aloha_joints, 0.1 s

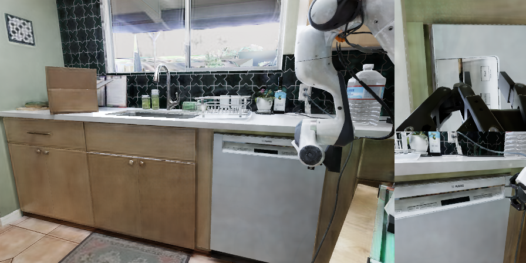R joints 2 32 -18 -149 -117 113 94, 338 -332 -127, 19 -95 -26, -7 25 -97, 40. Camera 89 737 181, 68 -70 -21, -71 -70 1
[0.032, 0.559, -0.310, -2.606, -2.046, 1.970, 1.642, 0.46]

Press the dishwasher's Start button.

[0.054, 0.460, -0.300, -2.702, -1.995, 1.969, 1.643, 0.93]
